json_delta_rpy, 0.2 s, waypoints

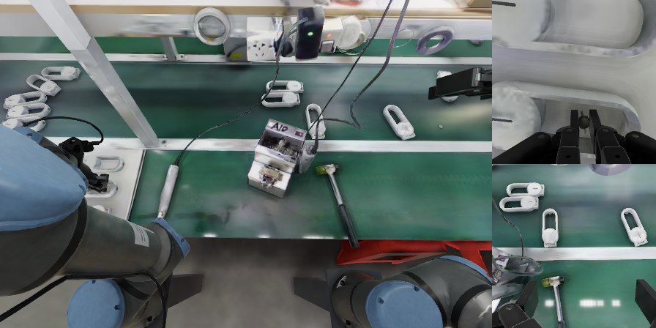R 369 -367 438, 50 1 -87, 1 -100 0, 88. L 318 501 27, 0 0 -100, 12 -99 0, 12. Camera 77 5 762, 42 1 -91, 1 -100 0

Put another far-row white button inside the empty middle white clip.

{"left": {"position": {"x": -0.1, "y": -0.1, "z": -0.3}, "grip": 0.25}}
